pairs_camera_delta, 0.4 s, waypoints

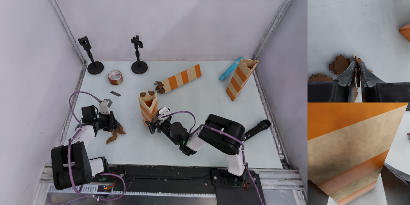R -6 76 980, -66 -60 46, 75 -58 32, 73. L -194 115 1023, 51 -16 85, 86 2 -51, 6. Camera 963, -4 -53 -85

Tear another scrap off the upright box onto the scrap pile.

R: position x=+6 y=+7 z=+10 rotation rx=-1.4 ry=+1.8 rz=-1.3 grip=-6 | L: position x=+0 y=+1 z=+0 rotation rx=-0.2 ry=+0.3 rz=-0.1 grip=+20
